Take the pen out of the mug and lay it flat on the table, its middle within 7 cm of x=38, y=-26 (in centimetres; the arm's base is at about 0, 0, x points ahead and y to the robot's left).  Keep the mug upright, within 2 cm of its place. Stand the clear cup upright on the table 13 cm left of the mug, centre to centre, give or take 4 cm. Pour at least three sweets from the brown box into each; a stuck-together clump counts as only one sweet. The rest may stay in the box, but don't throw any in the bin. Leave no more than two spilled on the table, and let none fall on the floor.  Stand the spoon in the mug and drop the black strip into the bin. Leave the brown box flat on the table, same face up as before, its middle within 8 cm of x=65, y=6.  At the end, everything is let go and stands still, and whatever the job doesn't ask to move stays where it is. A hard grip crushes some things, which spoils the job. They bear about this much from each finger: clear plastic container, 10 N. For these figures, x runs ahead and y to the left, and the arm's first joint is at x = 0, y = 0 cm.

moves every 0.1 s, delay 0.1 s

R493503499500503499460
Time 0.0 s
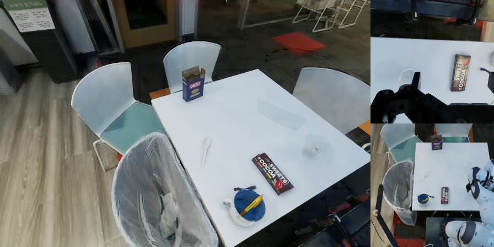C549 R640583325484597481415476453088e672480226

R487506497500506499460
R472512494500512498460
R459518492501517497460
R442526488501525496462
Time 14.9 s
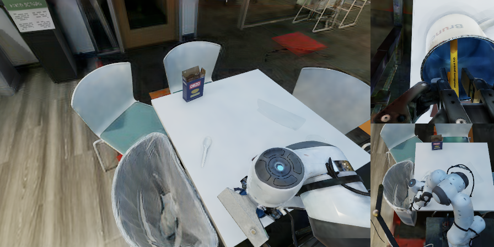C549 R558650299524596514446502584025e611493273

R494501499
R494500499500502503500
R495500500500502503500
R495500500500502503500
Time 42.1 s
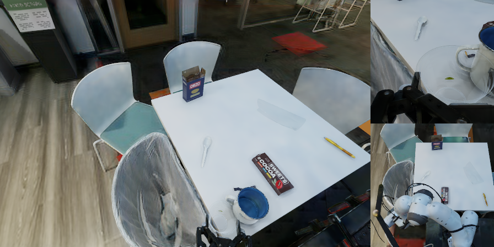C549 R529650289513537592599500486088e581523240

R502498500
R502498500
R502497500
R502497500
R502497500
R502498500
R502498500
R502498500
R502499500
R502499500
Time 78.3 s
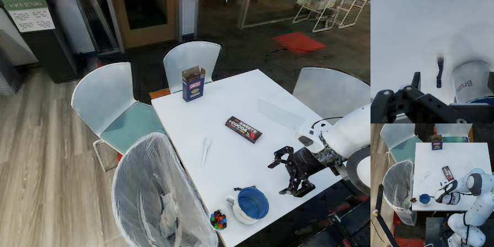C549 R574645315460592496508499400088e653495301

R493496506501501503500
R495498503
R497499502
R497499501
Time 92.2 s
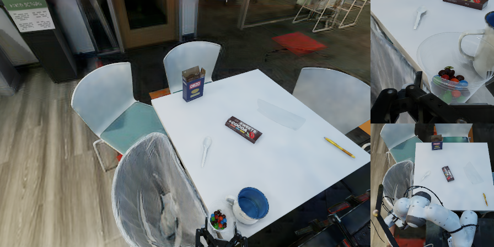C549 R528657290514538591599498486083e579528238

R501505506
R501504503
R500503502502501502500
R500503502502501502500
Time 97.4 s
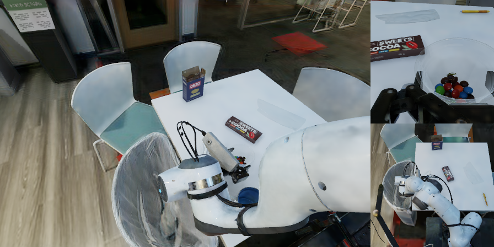C549 R554648339579536549554498416083e578540268

R496522502501502503500
R496519502501502503500
R497518502500502503500
R498517502500502503500
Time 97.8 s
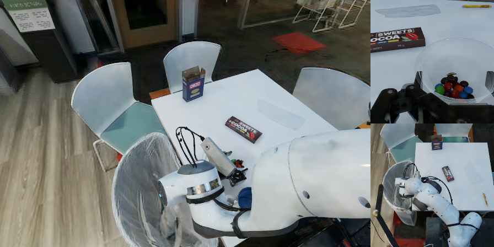C549 R554654339579535550554498416083e577546269

R498517502500503503500
R498514502500503503500
R498510502500503503500
R499507502500502503500
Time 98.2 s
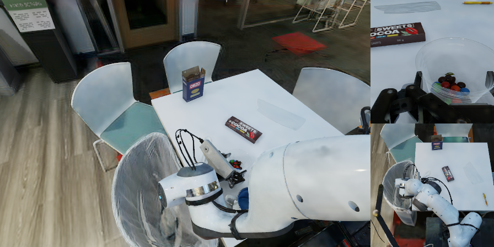C549 R553657339579535550554498416083e576548269

R500505502500502503500
R500505502500502503500
R500505502500502503500
R500505502500502503500
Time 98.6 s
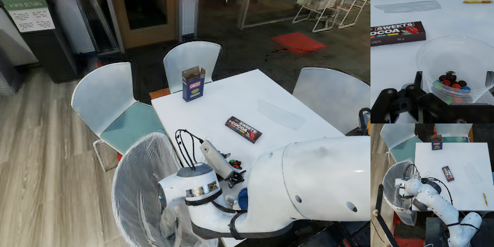C549 R553657339579535550553499415083e576549269

R500504501
R499504500
R499503499
R499502499
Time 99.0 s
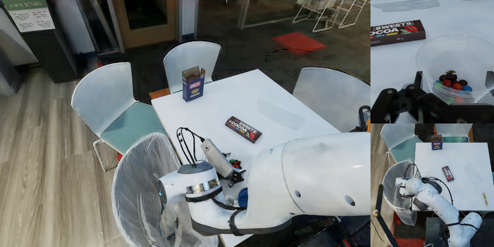C549 R553658340579537548552500415083e577549270

hold
hold
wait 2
R496498498500500499505
R491497495500500499505
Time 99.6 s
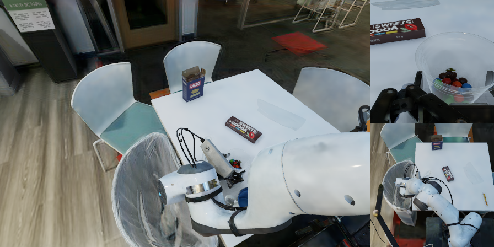C549 R553658339579538548552500415084e577549270

R479493489
R470489483499500499500
R468483483496497501500
R469479485493494502500
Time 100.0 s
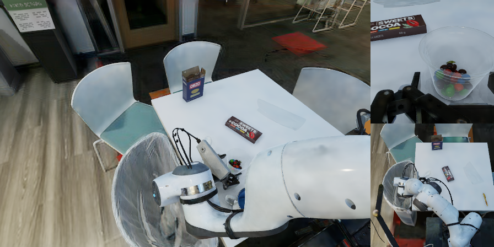C549 R546657336578541548552501415088e576549269

R478473492487489506500
R485466498481486510500
R491460503477482513500
R499453503475481515500
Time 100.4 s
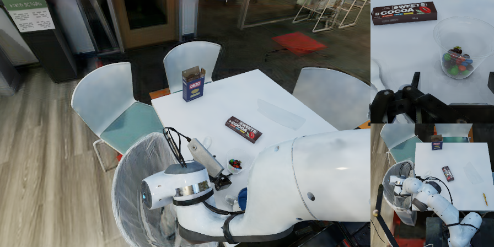C549 R537654335569552550560497420088e578543269

R503452503473479515500
R506454500473477516500
R502465502472475517500
R497475504471473518500
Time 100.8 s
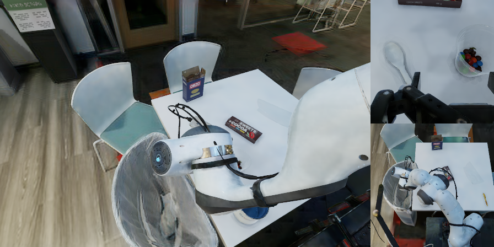C549 R531644339549575544574491433088e587521275

R492486507471474518500
R488495508472475518500
R486499508475477516500
R485502506477478515500
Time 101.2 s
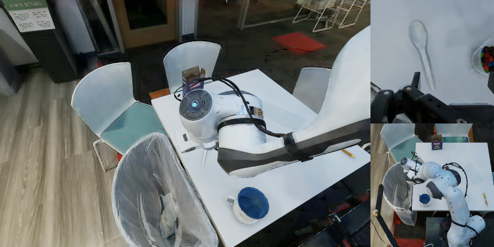C549 R524640345520594527590494456088e600510286

R487502502481481512500
R487503500484484510500
R490505497489487507500
R490506496492489505500
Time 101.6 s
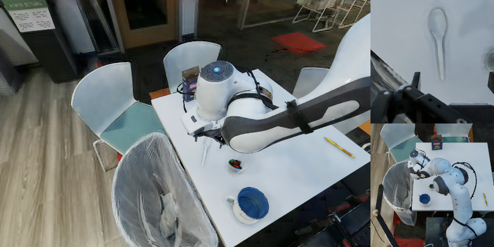C549 R521639348505599512595499469088e606510293

R493506495495492503500
R495506494497494501500
R497505495498495500500
R498504495498495500500
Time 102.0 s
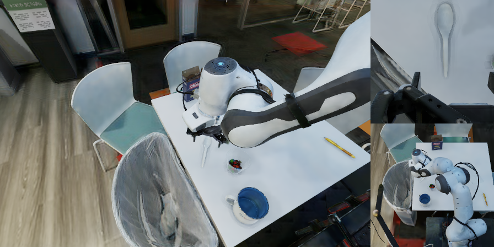C549 R519640348502600509596500472088e607511296

R498504495499495500500
R499504496499495500500
R499503496499496500500
R500502497
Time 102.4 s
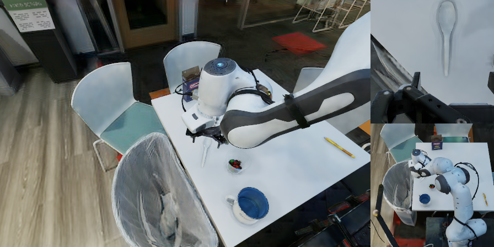C549 R519640347502600509597500475088e607512296

hold
hold
hold
hold
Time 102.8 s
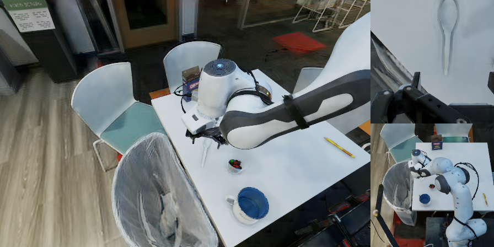C549 R519641347502600508597500476088e606512296

R501505500500501500460
R502511501500501500460
R503526502500500500460
R504539505500500500460
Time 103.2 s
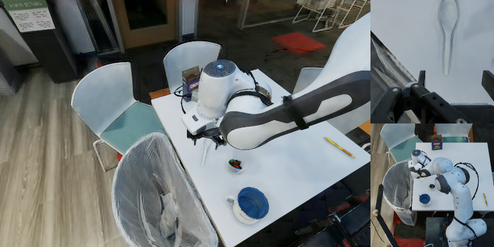C549 R519642347502600508597500476066e606514297

R504548507501500499466
R503552509501500499476
R501546510502499499486
R498540511503499499495
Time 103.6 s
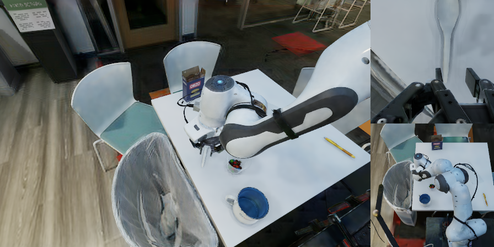C549 R521656346501600505597500475032e604520300

R497528510504499499500
R496519510504499499500
R497510508504499498500
R497504508504499498500
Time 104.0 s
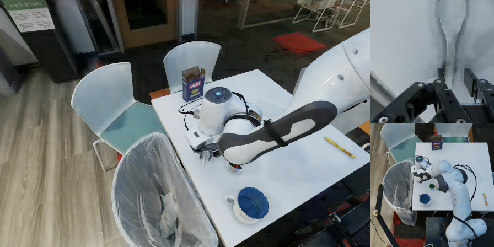C549 R521664347501600505597501476032e602525302

R498501507504499498500
R499500507504499498500
R500501506504499498500
R501501506504499498500
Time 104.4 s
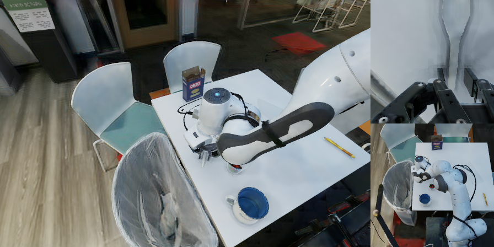C549 R520664348501600506597501476032e601526301

R501501504503499498500
R500501502
hold
hold
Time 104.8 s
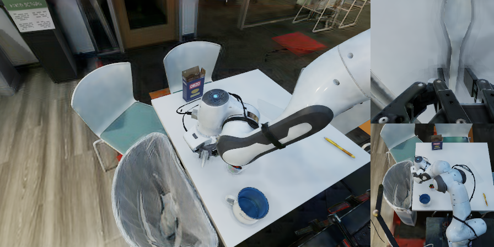C549 R520664349502600508597500478032e601527301

hold
hold
hold
hold
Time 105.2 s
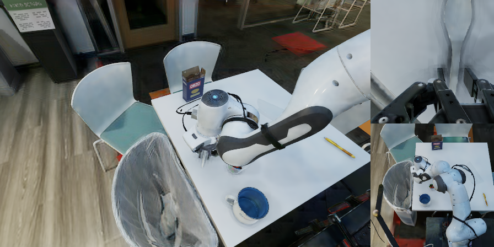C549 R520664349502600509597500477032e600527301

hold
R501499500499500500468
R501499500499500500468
R501499500500500500471
R501500499500500500481
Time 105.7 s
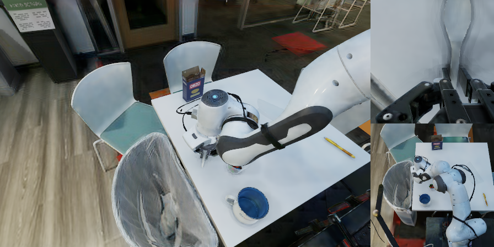C549 R520664349502600509597500477010e600527301

R501500499500500500490
R501500499500500500493
R501500499500500500493
R501500499500500500493
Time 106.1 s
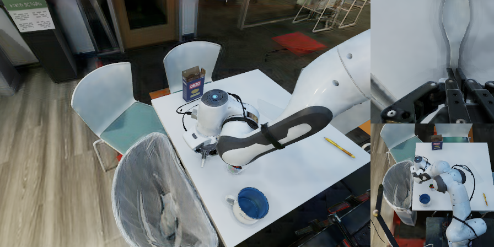C549 R520664349502600509597500477008e601526301

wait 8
R501495499
R501489499
R501474499499500500493
R501458499
R504440495494503502493
R507428492490505504493
R514427485481508508493
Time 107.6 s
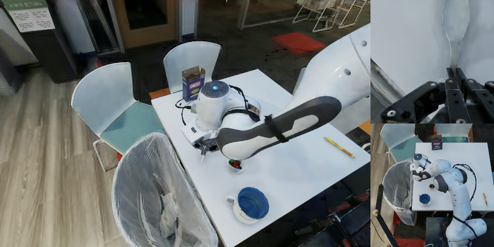C549 R519655350501600507597501475008e604522301

R519430480475510511493
R527441471469512515493
R532451464466514517493
R537463457466514517493
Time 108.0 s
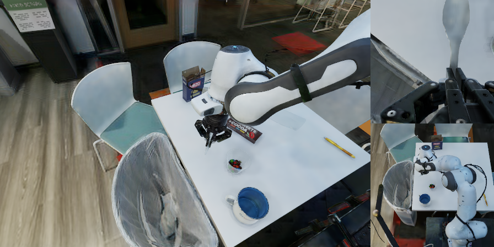C549 R523635344487597479591503459008e619511304

R539471453467514517493
R536475454470513516493
R532476457474512514493
R526478466478509513493
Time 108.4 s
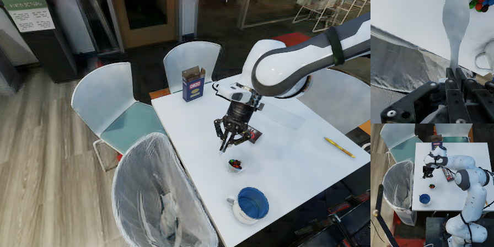C549 R534628332468582453583500445008e635506309

R520480473481508512493
R515493482483506512493
R511506490484504513493
R505517496486502513493
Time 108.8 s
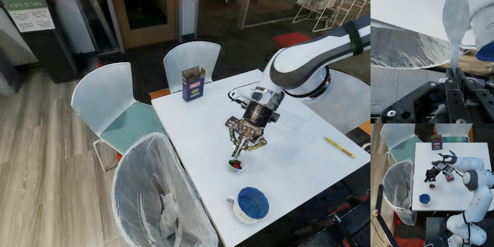C549 R541626326458570442579496439008e645507312

R499523501487502513493
R494520504490501511493
R491514508493501510493
R490505509496501508493
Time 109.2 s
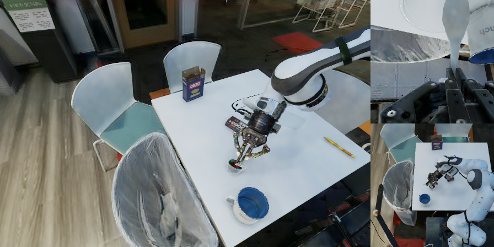C549 R543634324453560435579495438008e649514317

R491499509498500506493
R493496509499500505493
R494495509500500504493
R494495508500500504493
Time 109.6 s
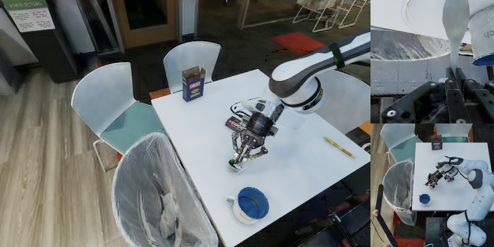C549 R542635324452558435578496438008e649517319

R494496507500500504493
R495497506500500504493
R496499504
R498501502
